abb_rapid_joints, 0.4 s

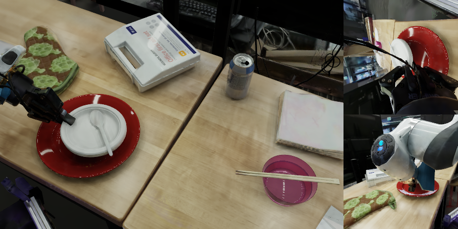R joints 44 9 29 -133 -43 97 61, 258 297 66, 45 -66 -60, -36 48 -80, 16. Camera 142 -252 719, 39 48 -78, 78 -63 0
MoveAbsJ [43.5,9.0,29.5,-133.4,-42.8,96.7,61.0], vmax, fine, tool0;
g_MoveTo 16.3;

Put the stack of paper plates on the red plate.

MoveAbsJ [45.2,12.2,30.0,-130.1,-42.9,94.4,64.2], vmax, fine, tool0;
g_MoveTo 0.0;
